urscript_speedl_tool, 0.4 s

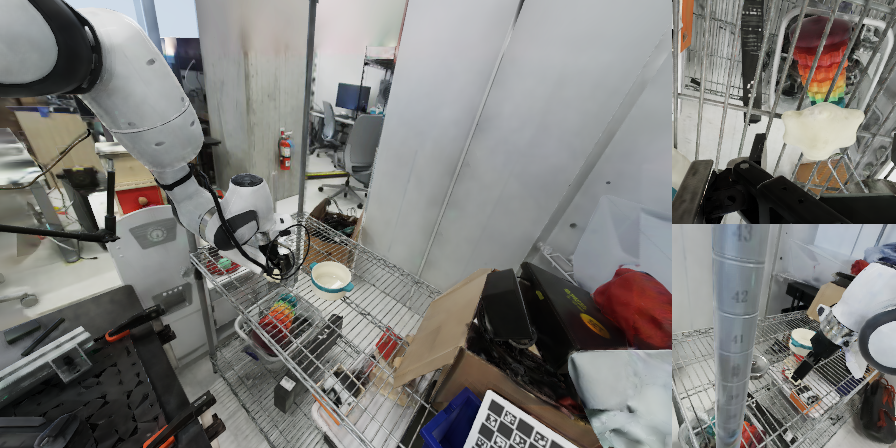R -136 544 615, 10 97 24, -90 -1 43, 88. Camera 587, 6 49 87, 99 -12 0

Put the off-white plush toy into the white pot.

speedl(in_tool([-0.002, -0.001, 0.031, 0.00, 0.00, 0.01]), a=5)
rq_move(0)
